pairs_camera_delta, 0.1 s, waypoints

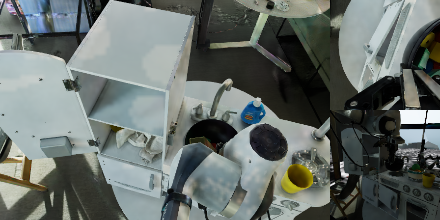R 148 176 791, -7 36 93, -6 -93 36, 4. Camera 869, 3 -57 -82

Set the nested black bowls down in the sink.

position x=+9 y=-37 z=+59 rotation rx=+2.8 ry=-1.4 rz=-0.8 grip=-4
